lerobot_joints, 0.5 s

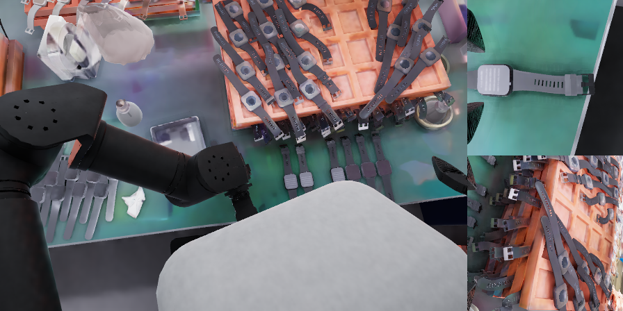R joints 31 -7 -59 -140 -1 44 77, 273 -444 244, 76 30 -57, 36 -93 0, 92. L joints -90 16 -133 -117 -11 33 -51, 302 20 35, 10 1 -99, -23 97 -1, 52. Camera 150 30 886, 25 -3 -97, -14 -99 0
{"right_j1.pos": 31.2, "right_j2.pos": -6.9, "right_j3.pos": -59.5, "right_j4.pos": -139.8, "right_j5.pos": -1.3, "right_j6.pos": 43.9, "right_j7.pos": 76.9, "right_grip.pos": 100, "left_j1.pos": -90.1, "left_j2.pos": 16.2, "left_j3.pos": -132.9, "left_j4.pos": -116.8, "left_j5.pos": -10.8, "left_j6.pos": 33.2, "left_j7.pos": -50.8, "left_grip.pos": 56}

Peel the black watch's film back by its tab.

{"right_j1.pos": 31.2, "right_j2.pos": -6.9, "right_j3.pos": -59.5, "right_j4.pos": -139.8, "right_j5.pos": -1.3, "right_j6.pos": 43.9, "right_j7.pos": 76.9, "right_grip.pos": 100, "left_j1.pos": -87.9, "left_j2.pos": 7.4, "left_j3.pos": -138.5, "left_j4.pos": -127.7, "left_j5.pos": -23.9, "left_j6.pos": 60.1, "left_j7.pos": -59.9, "left_grip.pos": 56}
